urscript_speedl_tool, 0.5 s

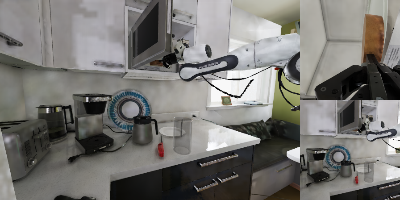R 81 -227 837, -65 -5 75, -3 100 4, 0. Camera 368, 0 9 100, 100 -1 0

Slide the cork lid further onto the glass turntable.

speedl(in_tool([0.018, 0.002, 0.044, 0.03, 0.02, 0.00]), a=5)
rq_move(255)
